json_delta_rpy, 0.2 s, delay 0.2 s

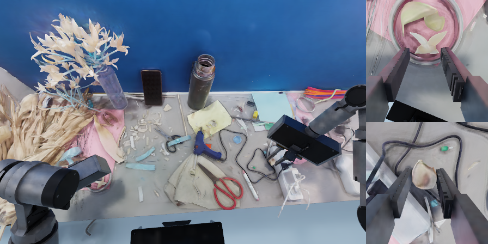R 408 -347 70, -22 13 -97, 62 78 -4, 24. L 372 274 60, 7 4 -100, 47 -88 -1, 30. Camera 306 22 622, 43 -8 -90, -7 -100 6

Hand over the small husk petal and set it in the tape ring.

{"right": {"position": {"x": 2.1, "y": 6.6, "z": -0.8}, "rotation": {"roll": -0.1, "pitch": -0.1, "yaw": -0.5}, "grip": 0.00}, "left": {"grip": 0.32}}
